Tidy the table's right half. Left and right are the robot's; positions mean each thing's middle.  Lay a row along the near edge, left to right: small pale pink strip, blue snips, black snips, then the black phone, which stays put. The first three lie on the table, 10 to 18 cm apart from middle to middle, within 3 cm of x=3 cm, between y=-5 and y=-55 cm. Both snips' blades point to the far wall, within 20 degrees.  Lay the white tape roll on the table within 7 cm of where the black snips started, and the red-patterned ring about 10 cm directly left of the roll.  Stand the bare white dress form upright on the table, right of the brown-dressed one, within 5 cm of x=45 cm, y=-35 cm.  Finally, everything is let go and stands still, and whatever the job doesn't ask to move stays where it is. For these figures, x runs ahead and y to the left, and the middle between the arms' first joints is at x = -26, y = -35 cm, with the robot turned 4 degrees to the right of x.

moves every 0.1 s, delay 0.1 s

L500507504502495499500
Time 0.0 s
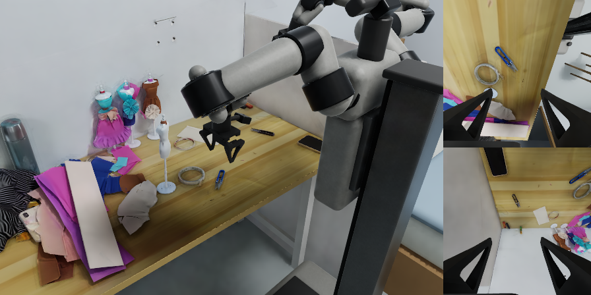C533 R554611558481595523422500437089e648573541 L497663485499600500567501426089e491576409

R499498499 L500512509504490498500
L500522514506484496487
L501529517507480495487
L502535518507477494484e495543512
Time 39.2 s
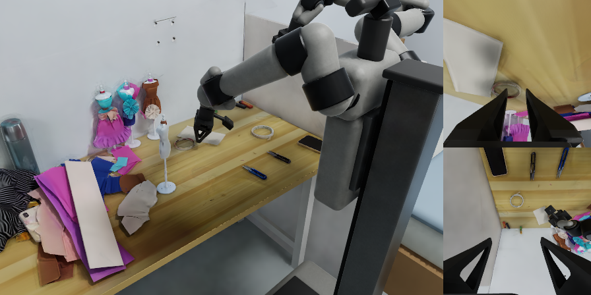C533 R554611558481595523422500437089e648573541 L472686546471596499501499400034e498597465

L471507493501500502504
L488505497
L499503501
L503500504
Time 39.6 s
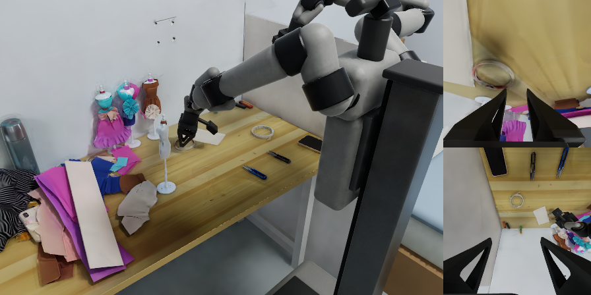C533 R554611558481595523422500437089e648573541 L460687542468595498502499400037e497598465

L502499504
L501499503
L501499503
L501499502
hold
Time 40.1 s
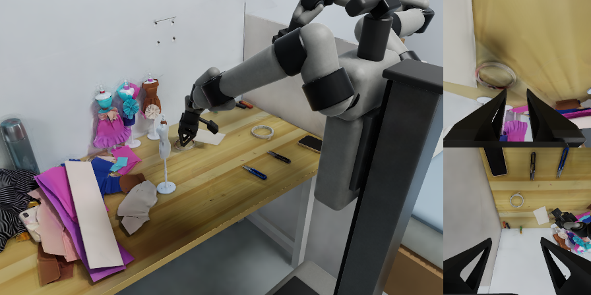C533 R554611558481595523422500437089e648573541 L461687543468595499502499400037e498598465

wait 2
L500505502500500503500
L500511503500500507500
L502515503499500507500
L503517499498501506500
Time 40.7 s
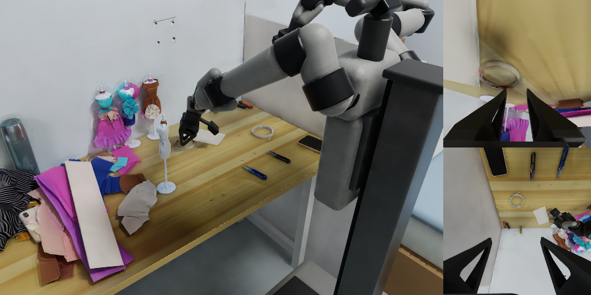C533 R554611558481595523422500437089e648573541 L461689545463593500501501400037e499599467

L501514499499500503500
L501513499
L500508498500500500463
L500503499500500500463
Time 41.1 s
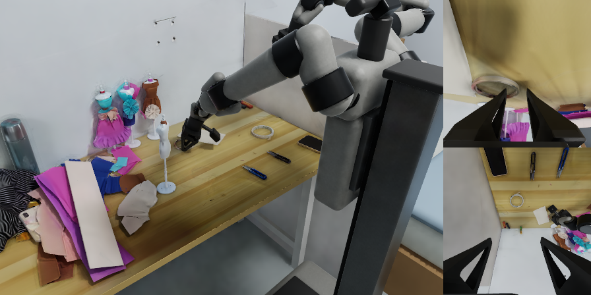C533 R554611558481595523422500437089e648573541 L461694544459591499501499400029e501602469

L499500500500500500479
hold
hold
hold
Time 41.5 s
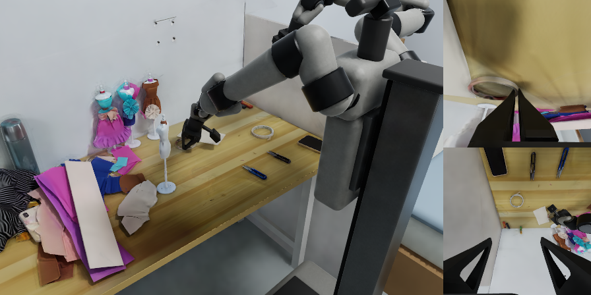C533 R554611558481595523422500437089e648573541 L461695544460591499501500400005e501602469

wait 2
L501491500
L502483500
L510471500
L512461498
L507473498
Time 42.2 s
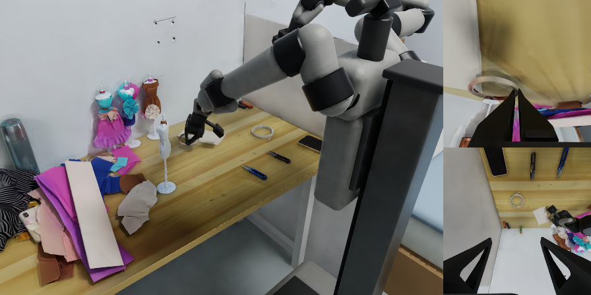C533 R554611558481595523422500437089e648573541 L466688545461592500500500400005e499599466

L498489498
L495500494
L498503494
L499503495
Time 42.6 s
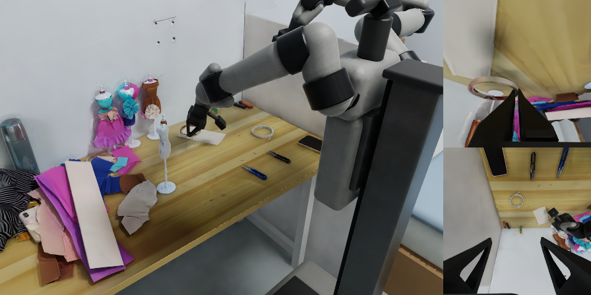C533 R554611558481595523422500437089e648573541 L466682547460591502499502400005e497595465

L499503495
L500502496
L500502497
hold
